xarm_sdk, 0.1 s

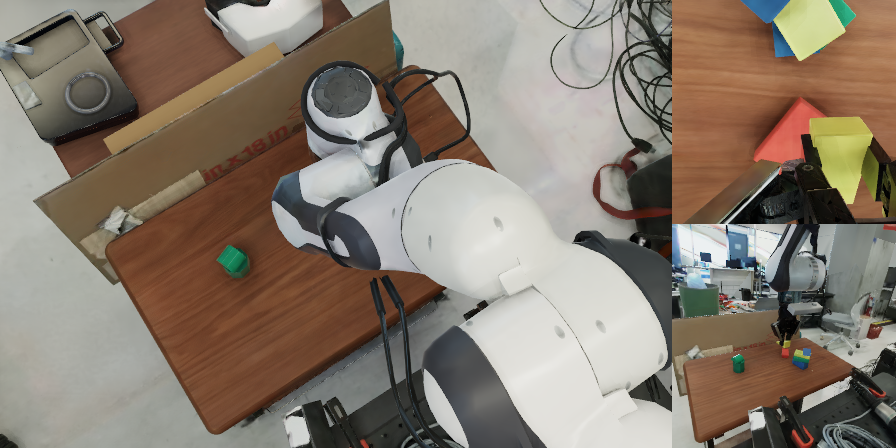R 628 -27 75, 0 0 -100, -13 99 0, 29. Camera 279 183 1289, 24 -14 -96, -50 -86 0
arm.set_servo_cartesian([627.6, -26.9, 75.3, -179.9, -0.1, -172.3])
arm.set_gripper_position(281)

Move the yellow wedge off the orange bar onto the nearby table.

arm.set_servo_cartesian([622.5, -23.0, 73.6, -180.0, 0.0, -169.0])
arm.set_gripper_position(0)
